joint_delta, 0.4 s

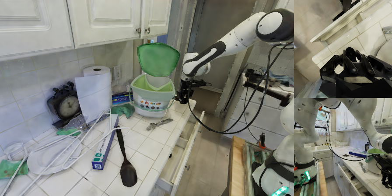R joints -55 34 20 -107 -14 132 10, 487 -358 56, -10 9 -99, 58 82 1, 42. Camera 313 559 586, 40 -77 -50, -86 -50 7

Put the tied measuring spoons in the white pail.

R460344530412552443463459
